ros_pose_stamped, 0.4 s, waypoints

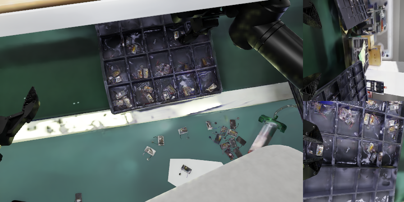R 625 -110 120, 26 37 -89, 94 12 32, 31. L 482 348 218, 93 -24 -27, -26 -97 -1, 92. Camera 151 50 861, 33 -5 -94, -16 -99 0
right_pose: {position: {x: 0.6249, y: -0.1099, z: 0.1199}, orientation: {x: -0.623, y: -0.747, z: -0.231, w: 0.021}}
right_gripper: {position: 0.0314}
left_pose: {position: {x: 0.4817, y: 0.3477, z: 0.2179}, orientation: {x: 0.790, y: -0.107, z: 0.599, w: 0.072}}
left_gripper: {position: 0.0924}

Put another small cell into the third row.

right_pose: {position: {x: 0.5312, y: 0.0067, z: 0.1148}, orientation: {x: -0.536, y: -0.808, z: -0.232, w: 0.074}}
right_gripper: {position: 0.0184}
left_pose: {position: {x: 0.4817, y: 0.3474, z: 0.2178}, orientation: {x: 0.790, y: -0.107, z: 0.599, w: 0.073}}
